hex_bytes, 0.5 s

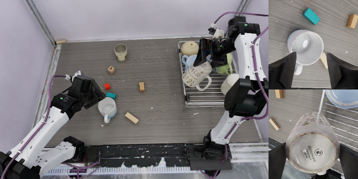R 284 707 529, -46 84 29, 89 44 15, 87. L -204 777 405, 9 76 64, 85 -40 35, 55. Camera 942, -4 87 50, 100 5 0

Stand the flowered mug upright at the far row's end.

9155D9A0BA6A7FC9B57C195C9698C95808206A15FE
